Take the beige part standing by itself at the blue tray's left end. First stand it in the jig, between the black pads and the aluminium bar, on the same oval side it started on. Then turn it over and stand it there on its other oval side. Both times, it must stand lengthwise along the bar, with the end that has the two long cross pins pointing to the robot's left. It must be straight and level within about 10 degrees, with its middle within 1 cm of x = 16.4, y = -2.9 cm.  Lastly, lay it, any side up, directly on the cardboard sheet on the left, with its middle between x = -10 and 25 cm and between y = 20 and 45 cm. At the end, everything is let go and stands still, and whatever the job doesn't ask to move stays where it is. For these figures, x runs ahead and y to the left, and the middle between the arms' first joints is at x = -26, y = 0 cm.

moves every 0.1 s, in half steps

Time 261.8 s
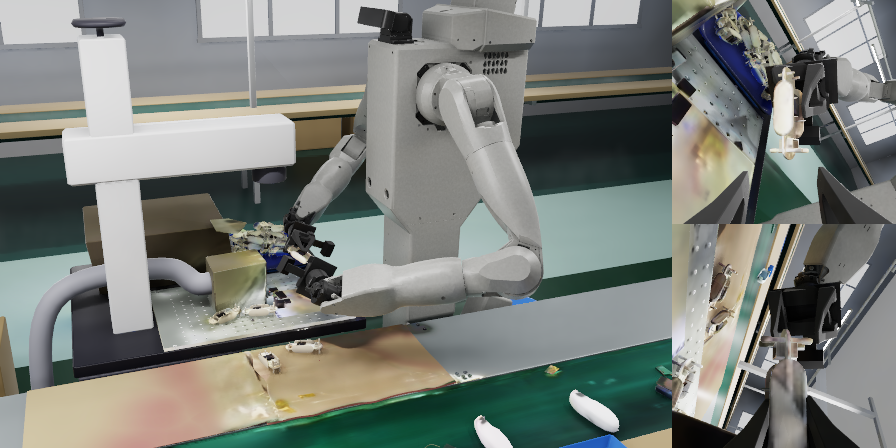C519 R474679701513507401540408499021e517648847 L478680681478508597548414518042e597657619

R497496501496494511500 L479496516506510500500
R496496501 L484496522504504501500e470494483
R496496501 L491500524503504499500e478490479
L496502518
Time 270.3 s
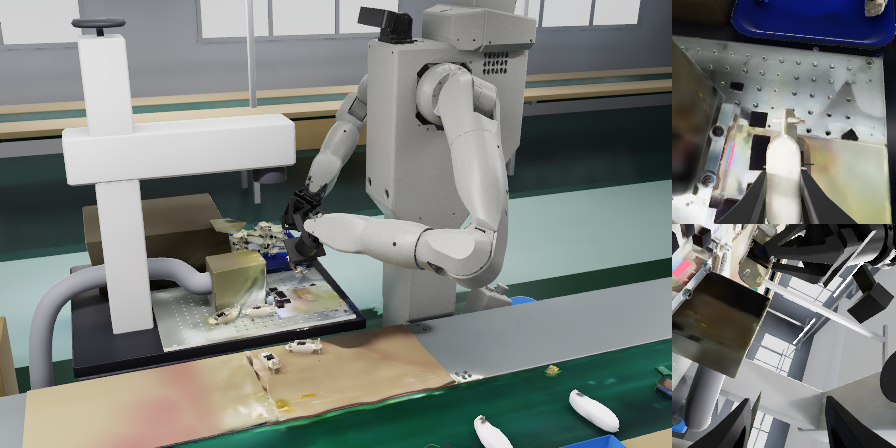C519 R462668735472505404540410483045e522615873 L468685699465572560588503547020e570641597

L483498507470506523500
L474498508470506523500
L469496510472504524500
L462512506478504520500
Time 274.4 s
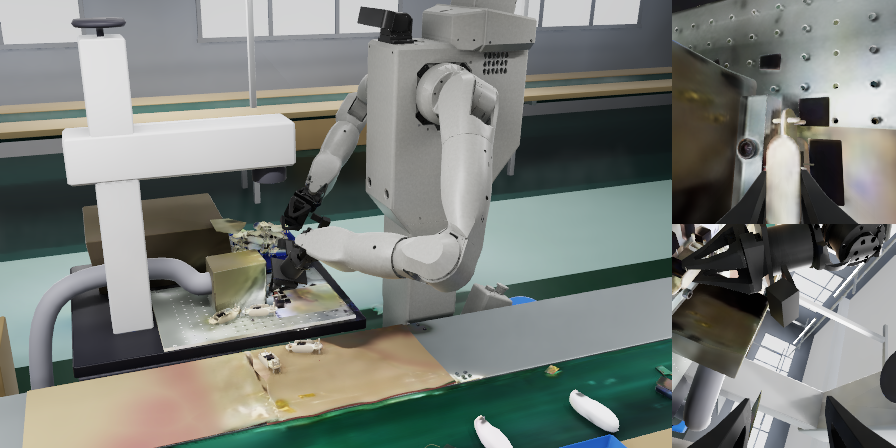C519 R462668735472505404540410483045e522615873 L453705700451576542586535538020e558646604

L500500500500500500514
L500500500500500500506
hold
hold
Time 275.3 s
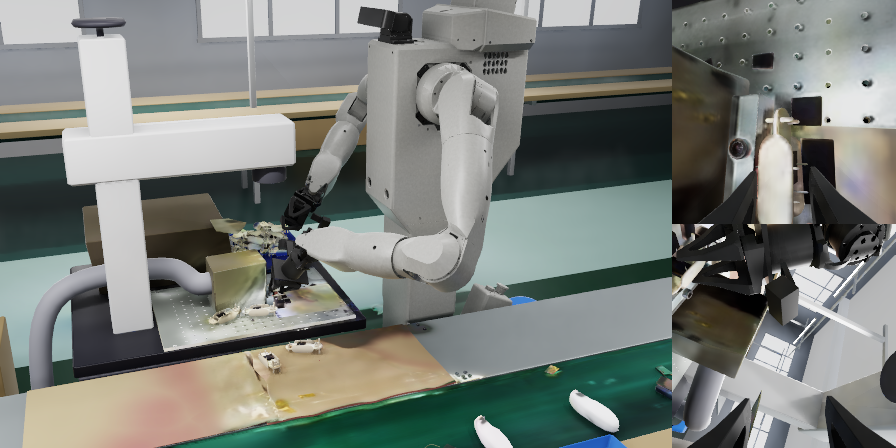C519 R462668735472505404540410483045e522615873 L454706700453577542587533537036e558646604

L492480497499500502511
L487482495
L492492497
hold
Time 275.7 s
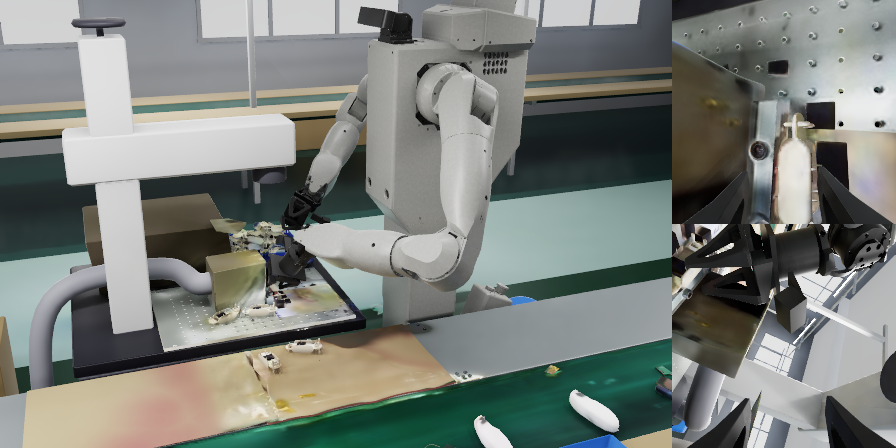C519 R462668735472505404540410483045e522615873 L452703700451577541586535538042e558646604

hold
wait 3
L504506501500500500495
L506510502500500500495
L506514502500500500493
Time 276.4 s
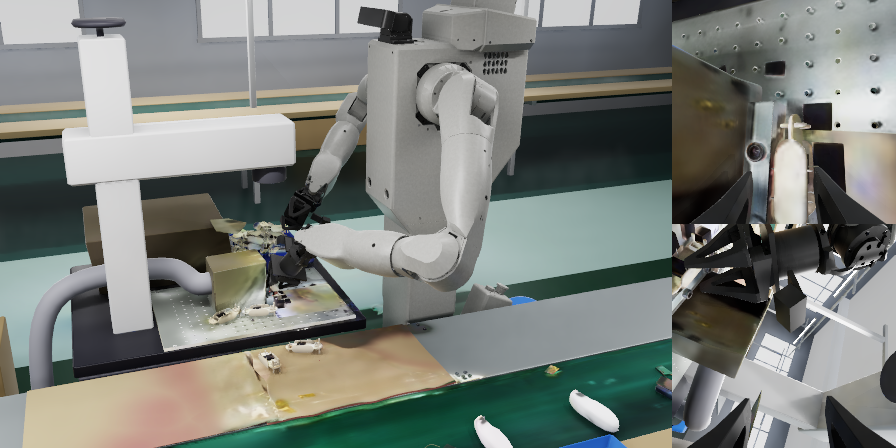C519 R462668735472505404540410483045e522615873 L453703700451576542586535537037e558646604

L508516503
L508518501
L504512499
L501506498
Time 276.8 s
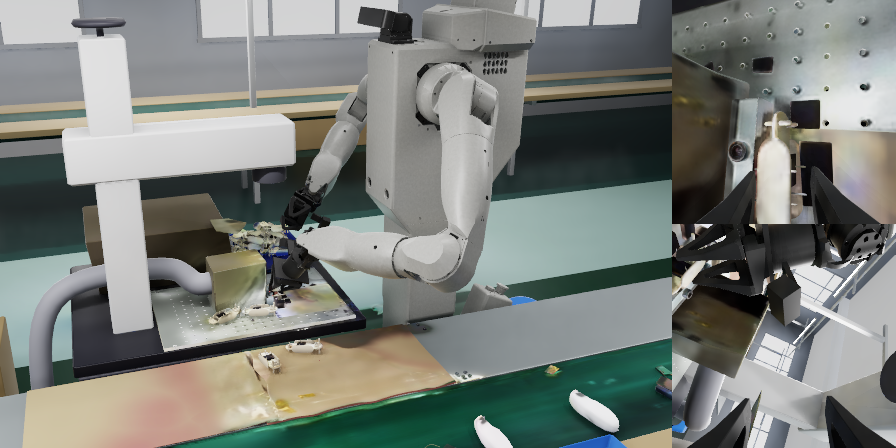C519 R462668735472505404540410483045e522615873 L454705701451577542586535537034e559646604

L499502497
L497502497
L499502497
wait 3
L500502500500500500495
L500500500500500500495
L500500500500500500492
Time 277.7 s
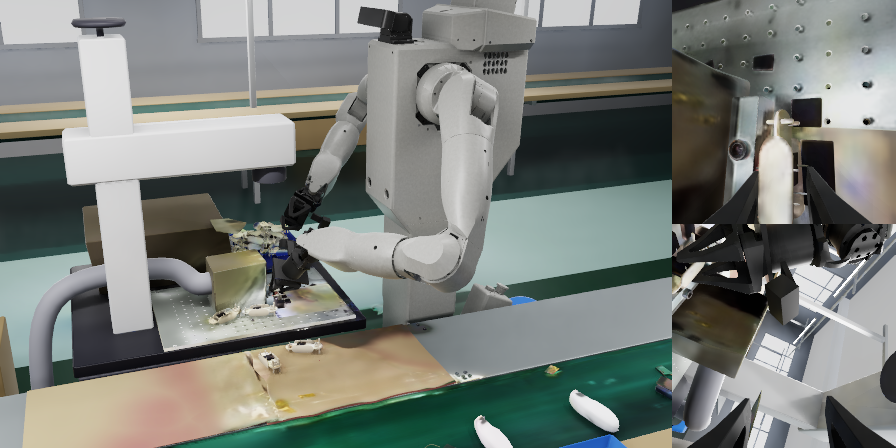C519 R462668735472505404540410483045e522615873 L454706700451577542586535537028e559646604

L500500500500500500492
L500500500500500500492
L502500501500500500492
L502500501500500500492
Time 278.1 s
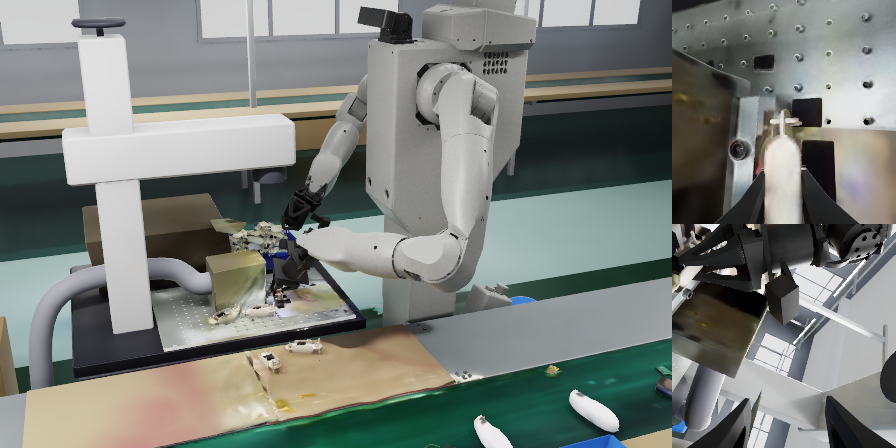C519 R462668735472505404540410483045e522615873 L454706700451577541586535537020e559646604

L500500500500500500495
L500500500500500500495
L500500500500500500506
hold
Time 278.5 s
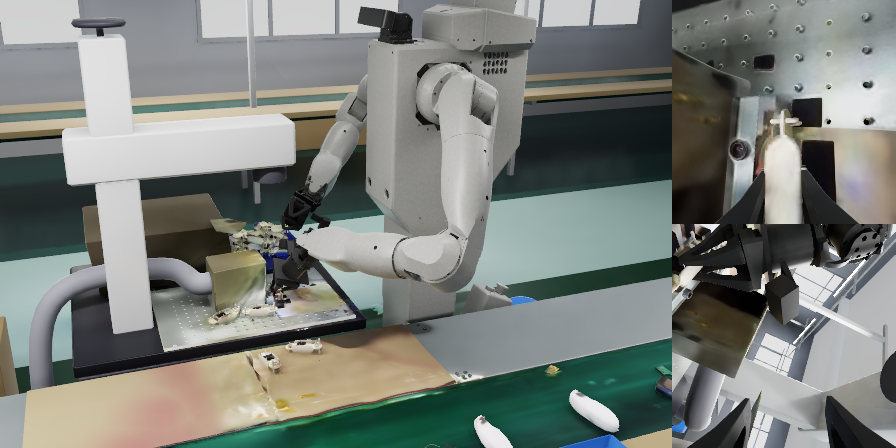C519 R462668735472505404540410483045e522615873 L454706700451577541586535537020e559646604

hold
hold
L506468496
L513438492503498499500
L535424468504492499500
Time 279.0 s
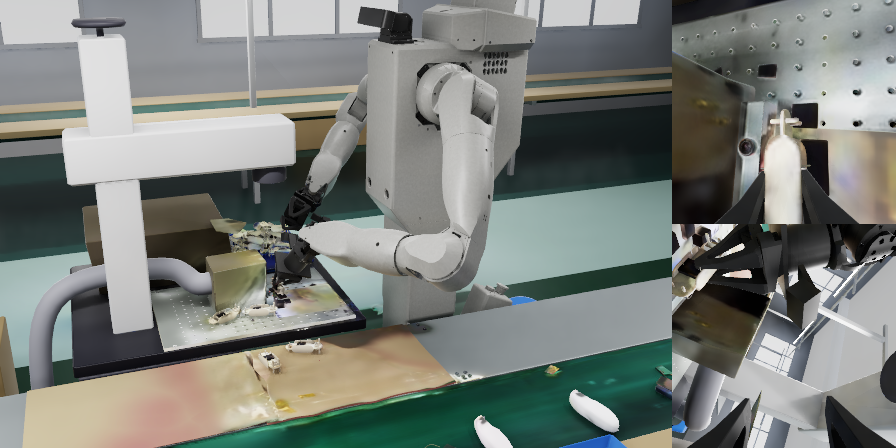C519 R462668735472505404540410483045e522615873 L456698700450576542586534539020e561644602

L549430439503484499500
L559466425499482496500
L563496431500484494500
L556506437502486494500
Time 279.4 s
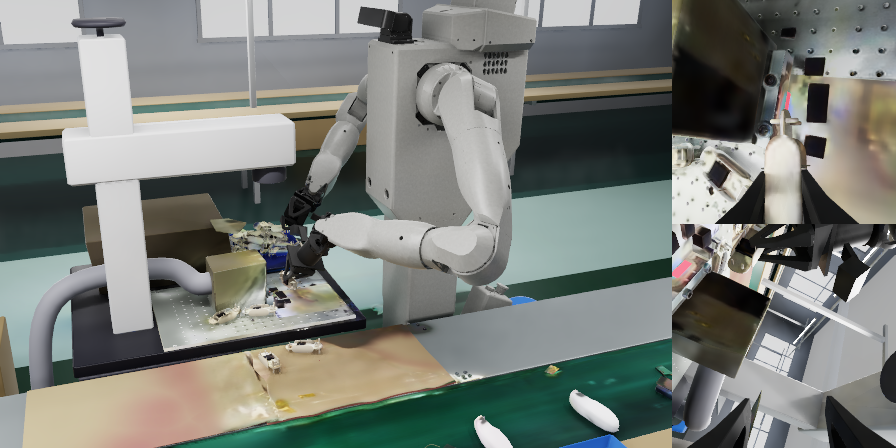C519 R462668735472505404540410483045e522615873 L465691686447576537581533549020e574638594

L536502464501492496500
L534500463501492498500
L540500455503488499500
L553500447504486499500
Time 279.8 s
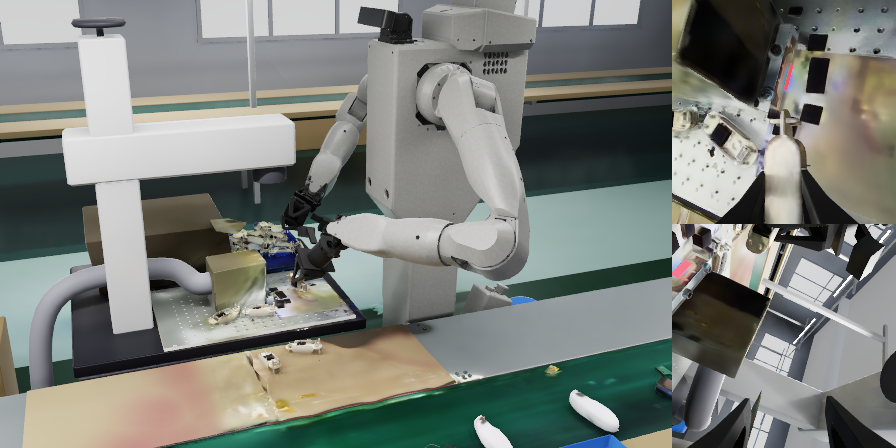C519 R462668735472505404540410483045e522615873 L471689679444575534577532556020e583633591

L541512457499490496500
L541512462499490496500
L540498459503488499500
L554498451504486499500
